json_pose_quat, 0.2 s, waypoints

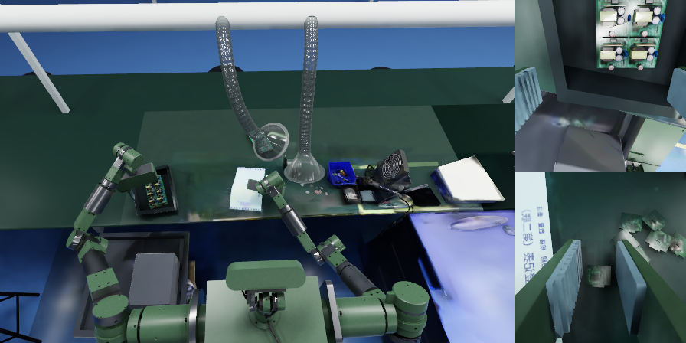R 623 -73 17, 53 -19 -83, -30 -95 2, 23. L 551 459 121, 0 0 -100, 30 -95 0, 86. Camera -141 33 1258, 57 -4 -82, -4 -100 1
{"right": {"position": [0.623, -0.073, 0.017], "rotation": [0.055, 0.945, -0.144, 0.289], "gripper": 0.023}, "left": {"position": [0.551, 0.459, 0.121], "rotation": [0.002, 0.988, 0.154, -0.001], "gripper": 0.086}}

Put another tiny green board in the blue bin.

{"right": {"position": [0.623, -0.073, 0.015], "rotation": [0.058, 0.944, -0.143, 0.293], "gripper": 0.009}}
